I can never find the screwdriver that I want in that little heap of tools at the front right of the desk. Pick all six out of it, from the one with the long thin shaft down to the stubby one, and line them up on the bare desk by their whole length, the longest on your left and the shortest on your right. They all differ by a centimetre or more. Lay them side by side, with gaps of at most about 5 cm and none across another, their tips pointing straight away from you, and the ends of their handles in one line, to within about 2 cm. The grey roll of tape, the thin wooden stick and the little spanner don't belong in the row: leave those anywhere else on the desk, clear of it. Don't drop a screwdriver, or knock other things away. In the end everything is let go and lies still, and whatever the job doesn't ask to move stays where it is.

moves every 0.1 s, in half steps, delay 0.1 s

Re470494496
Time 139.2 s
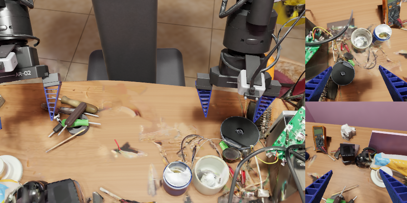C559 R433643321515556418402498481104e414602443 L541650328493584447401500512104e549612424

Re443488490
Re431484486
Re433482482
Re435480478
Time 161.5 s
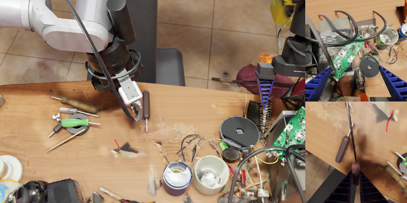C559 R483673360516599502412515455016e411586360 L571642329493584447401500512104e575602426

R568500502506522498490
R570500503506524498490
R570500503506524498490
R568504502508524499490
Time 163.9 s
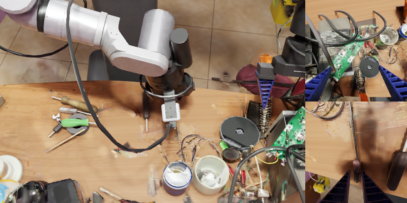C559 R514687361520598507402520497025e440593364 L571642329493584447401500512104e575602426

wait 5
R500478498
R500456498
R498438498498488500500
R492432497496476500500
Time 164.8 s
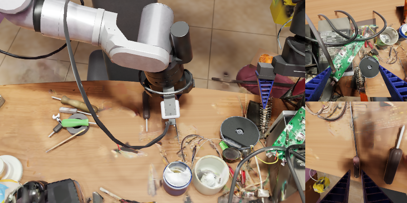C559 R513681361519598506402519496025e439591362 L571642329493584447401500512104e575602426

R475440490492466499513
R459450487492462501513
R445470486492462503508
R439484484492462503500
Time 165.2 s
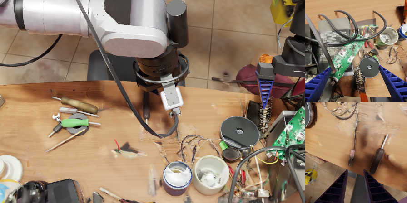C559 R507671359516599505406517471037e433585356 L571642329493584447401500512104e575602426

R433496486494462504500
R435498484494462504500
R435500486494462504500
R435500486494462504500
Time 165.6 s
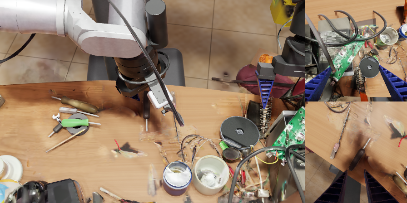C559 R493670355512599504417512445037e424581353 L571642329493584447401500512104e575602426

R435500486494462504500
R435500484496462504500
R435500484496462504500
R435500484496462504500
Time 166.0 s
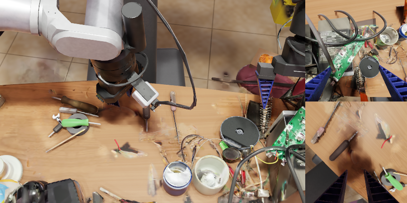C559 R479670352509600503436508423037e416576352 L571642329493584447401500512104e575602426

R435500486496460504500
R435500486496462504500
R435500484496462504500
R435500482496462506500
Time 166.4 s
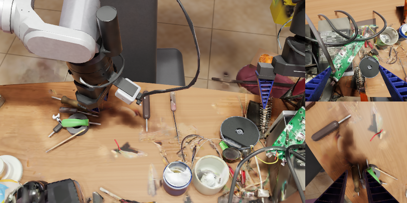C559 R466670348506600501461503408037e407571352 L571642329493584447401500512104e575602426

R462500492498478504500
R468500494500482502500
R463500490500476502500
R457500489498478504500
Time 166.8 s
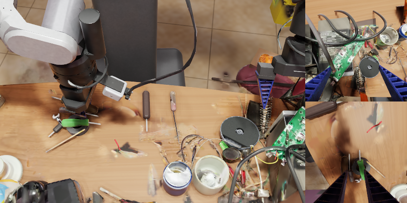C559 R457670346503600500480501402037e402567352 L571642329493584447401500512104e575602426

R480500497500488502500
R484500497500490502500
R480500495500488500500e486500507
R478500495500488502500e483500509
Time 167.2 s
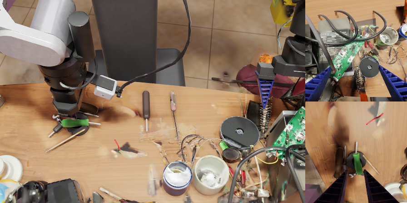C559 R451670344501600500490500400037e399565353 L571642329493584447401500512104e575602426

R484500497500490500500
R490498497500492500500
R488500497500494502500
R488500499500492502500
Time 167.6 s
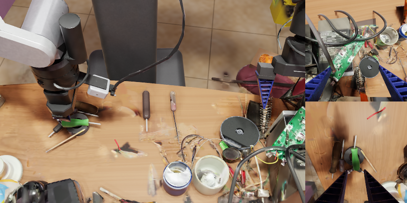C559 R448670343501600500497500400037e397565354 L571642329493584447401500512104e575602426

R486500497500492500500
R490500497
R496500500
hold
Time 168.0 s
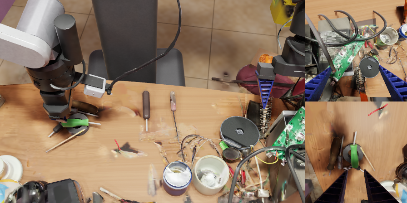C559 R446670343500600500501500400037e396564354 L571642329493584447401500512104e575602426

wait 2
R502522504500498500500
R502546506
R500550506
R498540502
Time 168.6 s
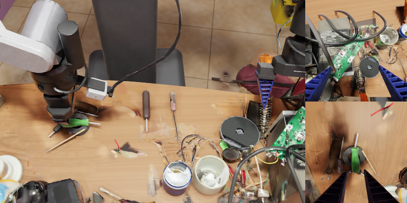C559 R446676343501600500502500400037e397567355 L571642329493584447401500512104e575602426

R498530500
R498524500
R500518498
R500516498
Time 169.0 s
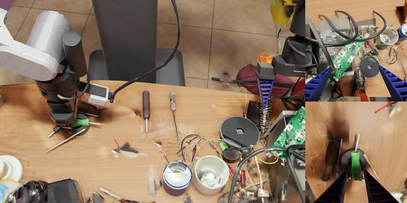C559 R446681344500600500502500400037e399571355 L571642329493584447401500512104e575602426

R498510500498500502462
R498504500498500502462
R500500500500500500476
R502500500500500500479
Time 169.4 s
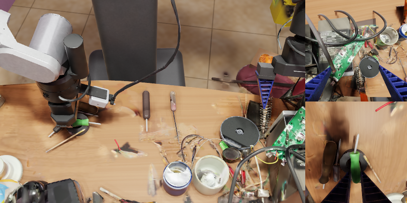C559 R446683343500600499502499400021e399572356 L571642329493584447401500512104e575602426

R502500500500500500479
R500500500500500500479
R500492500
R500482500
R500472498
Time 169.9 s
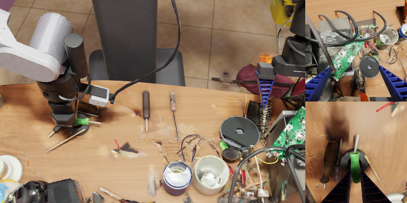C559 R446682344500600499502499400021e399571356 L571642329493584447401500512104e575602426

R502468498
R502462498
R502456498
R502470496
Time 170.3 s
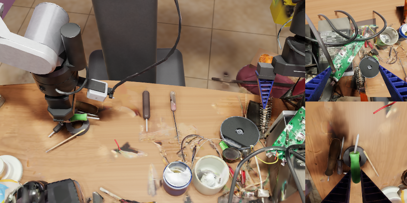C559 R446676344500600499502499400021e397568355 L571642329493584447401500512104e575602426

R502490498
hold
hold
R512498507500516500490
R525498516500532500490
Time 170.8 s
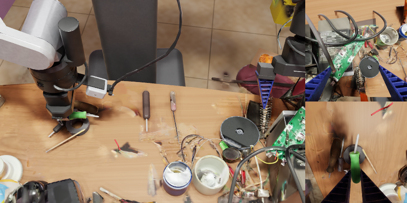C559 R446673344500600499500499400021e397566354 L571642329493584447401500512104e575602426

R537498520500536498490
R533498520500536500490
R533500520500536500490
R535500520500536498490
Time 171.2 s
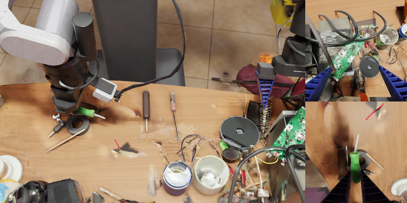C559 R452673348499600499473499404021e400570354 L571642329493584447401500512104e575602426

R533498518500536498490
R531498518500536500490
R533500520500536500490
R533500520500536500490
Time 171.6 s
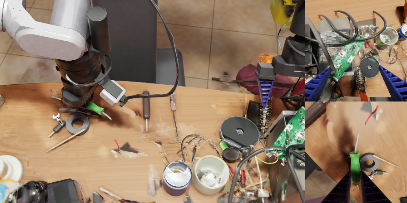C559 R459673352499600500445499417021e404575355 L571642329493584447401500512104e575602426

R531500518500536500490
R531498518500538500490
R531498518500538500490e515530515
R533500518498536498490e515532515
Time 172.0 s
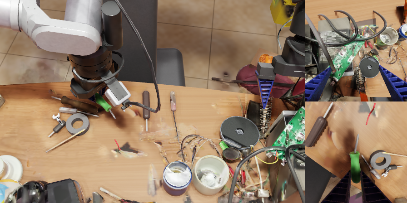C559 R464672356499600500426499433021e407579356 L571642329493584447401500512104e575602426

R533502520500538498490
R533502520500536500490
R531506518500536500490
R529510518500538500490
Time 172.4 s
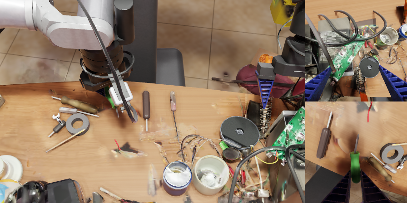C559 R471673360499600500410499456021e411584359 L571642329493584447401500512104e575602426

R525520516500538500490
R523526514500536500490
R515530511500538500490
R512532507500538498490
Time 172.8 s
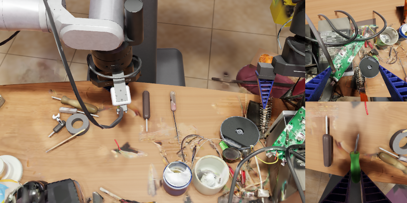C559 R476678363499600500401499486021e415590362 L571642329493584447401500512104e575602426

R504522502500522500490
R502518500500506500490
R502520500
R500522502
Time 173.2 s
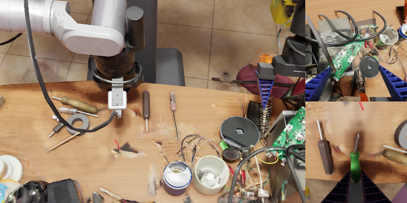C559 R477682363499600500400499495021e415593365 L571642329493584447401500512104e575602426

R500518502
R500514500
R500512500
R500512500
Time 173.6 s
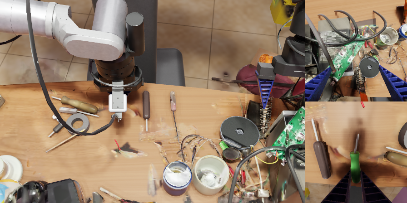C559 R477685363499600500400499495021e416594366 L571642329493584447401500512104e575602426

R500514500
R500514502
R500508502
R500504500500500500514
